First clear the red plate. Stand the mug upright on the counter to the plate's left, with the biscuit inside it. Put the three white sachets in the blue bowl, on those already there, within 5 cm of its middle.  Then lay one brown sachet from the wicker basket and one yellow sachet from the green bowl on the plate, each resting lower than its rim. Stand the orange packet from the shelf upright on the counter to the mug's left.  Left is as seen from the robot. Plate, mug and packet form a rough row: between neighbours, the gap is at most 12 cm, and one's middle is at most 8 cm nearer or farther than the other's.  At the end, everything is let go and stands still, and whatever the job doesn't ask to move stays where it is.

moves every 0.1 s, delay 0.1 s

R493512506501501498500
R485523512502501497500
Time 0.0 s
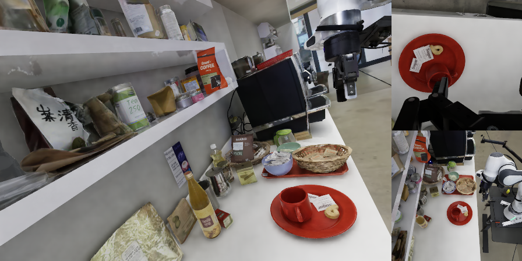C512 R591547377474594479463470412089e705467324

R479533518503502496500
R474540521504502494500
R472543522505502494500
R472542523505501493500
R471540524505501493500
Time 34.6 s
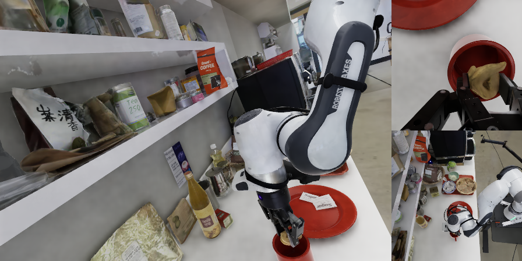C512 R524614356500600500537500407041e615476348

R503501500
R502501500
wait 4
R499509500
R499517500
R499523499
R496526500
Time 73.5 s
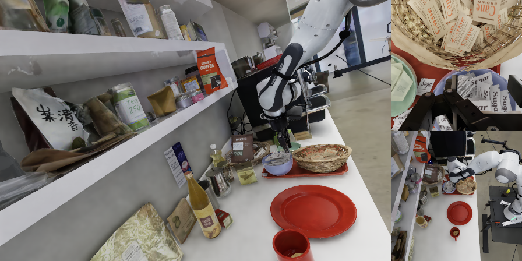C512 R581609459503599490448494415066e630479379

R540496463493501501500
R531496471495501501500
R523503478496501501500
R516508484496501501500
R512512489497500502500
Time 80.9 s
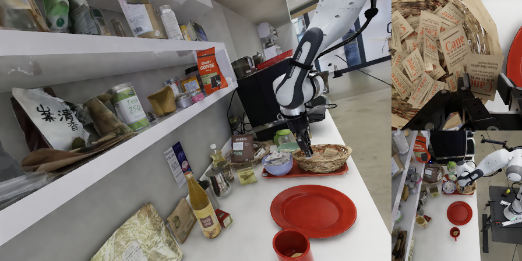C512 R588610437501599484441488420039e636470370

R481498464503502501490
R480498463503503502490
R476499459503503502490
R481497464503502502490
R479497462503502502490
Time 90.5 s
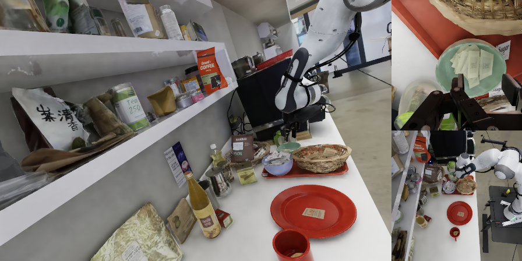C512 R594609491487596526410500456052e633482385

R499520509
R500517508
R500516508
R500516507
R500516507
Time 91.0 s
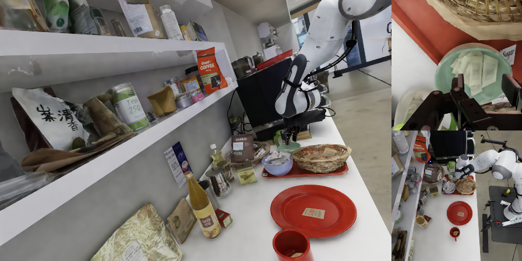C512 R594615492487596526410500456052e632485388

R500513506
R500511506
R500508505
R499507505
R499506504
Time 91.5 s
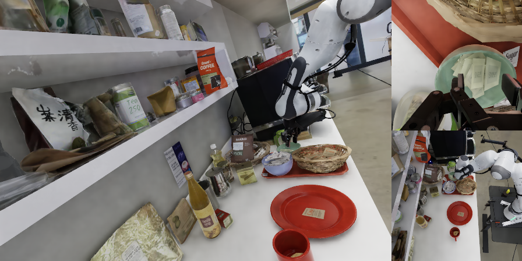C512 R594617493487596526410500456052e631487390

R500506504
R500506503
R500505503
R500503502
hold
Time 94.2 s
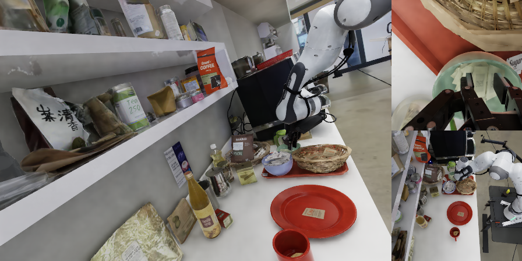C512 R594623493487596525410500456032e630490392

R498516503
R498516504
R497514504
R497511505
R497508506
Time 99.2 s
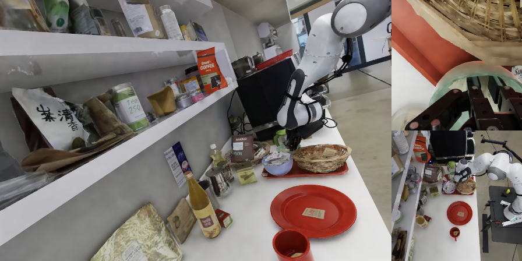C512 R594628493487596526410500455018e630493394

R500466500500499499490
R501447499499497499490
R499436487497495498490
R497431474496493497490
R495450459496493496490
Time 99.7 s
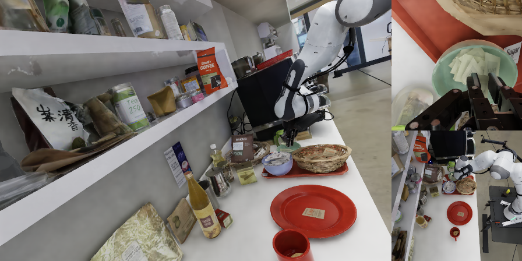C512 R592615494485595527412499453018e631487390

R494472448496494496490
R494491442496496496490
R498501456497498496490
R498503460498499496490
R497501463500499497490
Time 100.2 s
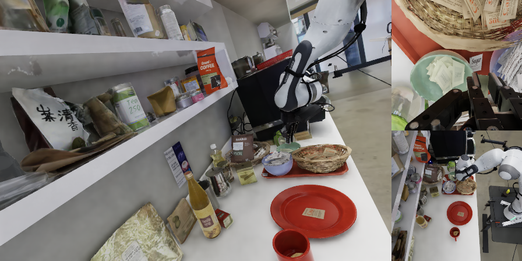C512 R587606478484597521416498446018e634476379

R495500460500499497490
R496498470
R495497468501500498490
R495496466501500498490
R493497460501499498490
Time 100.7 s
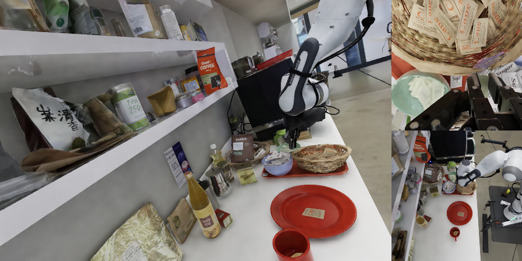C512 R584608463485597519418499443018e634473373

R495496470
R494496468501500498490
R494496467501500498490
R493497462500499498490
R494497472
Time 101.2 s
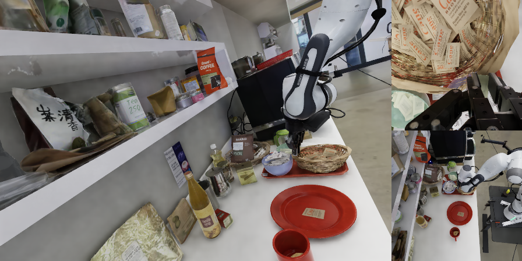C512 R580609450486598517420500440018e634470368

R493497470501500499490
R493496469501500499490
R491497463501499499490
R493496473
R492497471501500499490
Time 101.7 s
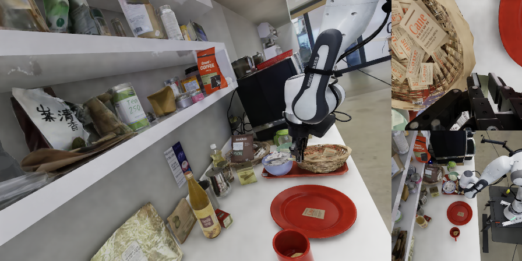C512 R576610436487598515422500437018e634467363

R492499470501500499490
R490501465501499499490
R492500474
R491505474501500500490
R491509474501500500490
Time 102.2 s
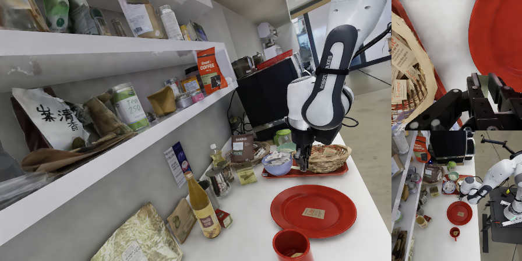C512 R573612421487598514425500434018e634466358

R489514470501499500490
R490511478
R489518478501500499490
R488524480500500499490
R487530479500500499490
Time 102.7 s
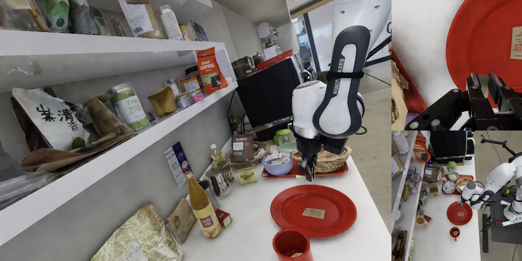C512 R571617410487598512428500431018e631467356

R488527485
R490528491501501500490
R492526498
R492524501
R492522503
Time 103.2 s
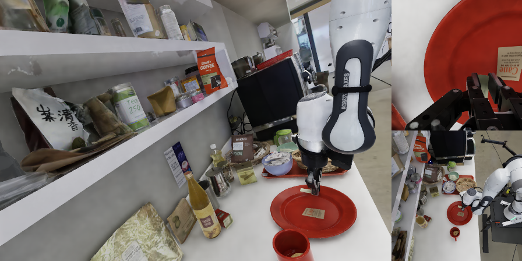C512 R569625402488599512430500429018e625470356

R492519504
R491517505
R490515506
R489514506500503500490
R489514506
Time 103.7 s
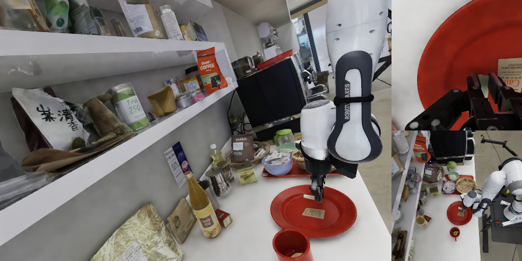C512 R569630400488599512430500428018e622473358

R489514506
R489511507500503501490
R490509508500503501490
R490507509501503501490
R491505510501503501490
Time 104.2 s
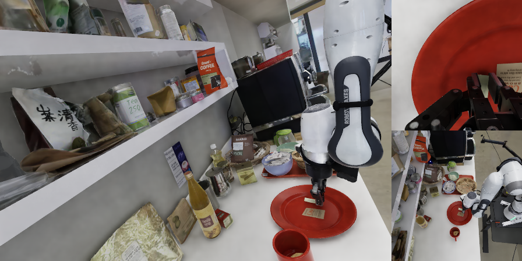C512 R569633400488599511430500428018e620475359

R491505509501503501490
R491505509500503500490
R492505508
R495504506
R498503503
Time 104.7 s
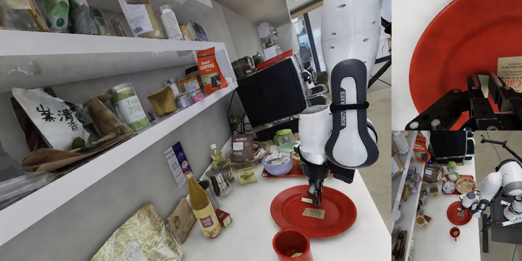C512 R566634401487598512429500429018e619476360

hold
R502500500
R502498499
R502498498
R502498498
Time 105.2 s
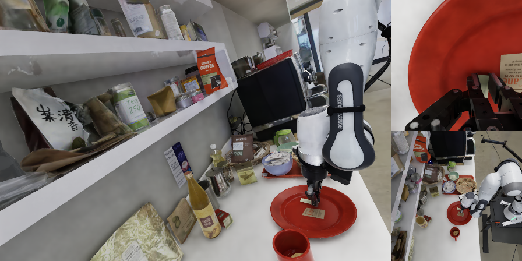C512 R566635402488598512428500430018e617477361

R501497498
R500497498
R500497498
R500497499
R500497499
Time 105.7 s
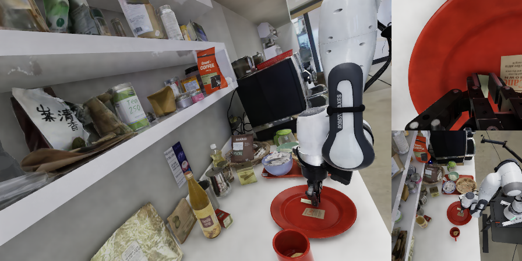C512 R566635402489599512428500430018e617477361

R501497499
R501498499
R501499499
R502500499
R502500499
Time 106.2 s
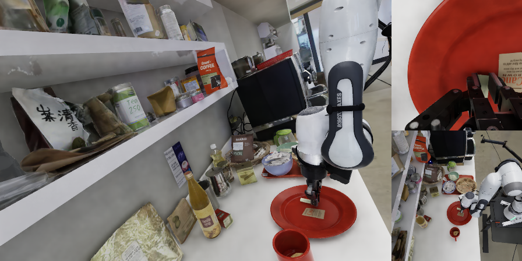C512 R566634402488599512428500430018e618477360

R502501499
R502500499
hold
hold
hold
hold
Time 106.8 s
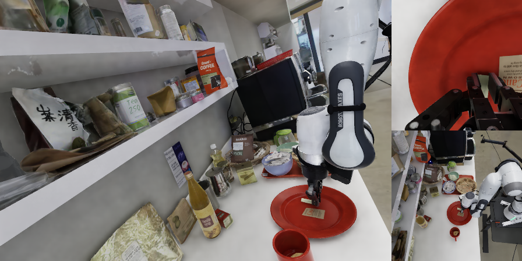C512 R566634402489599512428500430018e618477360

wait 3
R500501501501500501540
R500501501501500501540
R500500501501500501540
R499500501501500501536
R499500501501500501526
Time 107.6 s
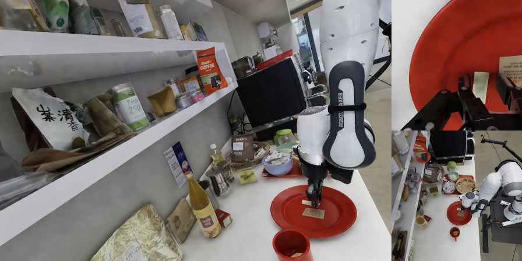C512 R567634402488599512428500430043e618477360

R499500501500500500517
R499501500500500500507
hold
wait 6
R499477501
R499453502
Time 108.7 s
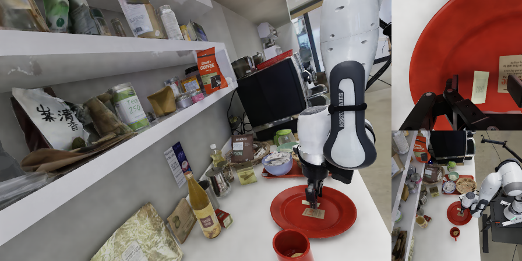C512 R566634402488598513428500430064e619476359

R498430507501500501500
R498416508501499502500
R499412512502499503500
R501415517502499504500
R503420522503499504500
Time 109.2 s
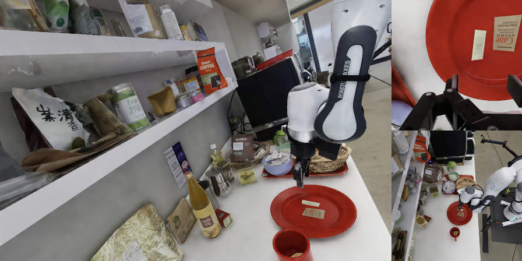C512 R562611409485597518429502429064e631466351

R502424525503499505500
R500425528504499505500
R497425530505499505500
R495423533506499504500
R495423536506499504500
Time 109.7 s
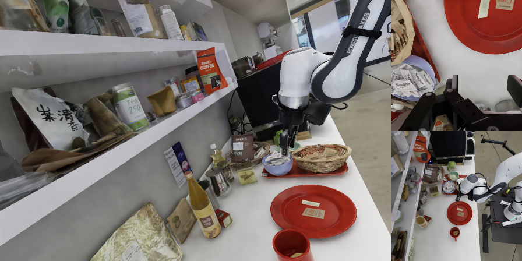C512 R560584419476594523431500428064e653459350

R496423539507499504500
R497423541507499504500
R498424542508498503500
R498424543508497502500
R498424543509497502500
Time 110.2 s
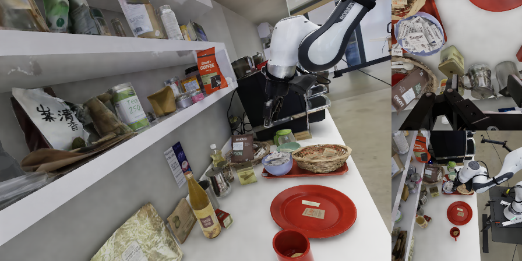C512 R556556431467590529432499427064e666457350

R497425543509497502500
R497425543508498502500
R496426543508498502500
R495426542508498502500
R494427542507498502500
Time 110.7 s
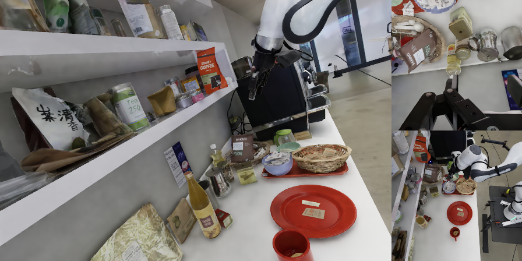C512 R553526446459583538433502425064e670457350

R493427541507498502500
R492427542507498502500
R490428542508498502500
R487429543508498502500
R485429542508497501500
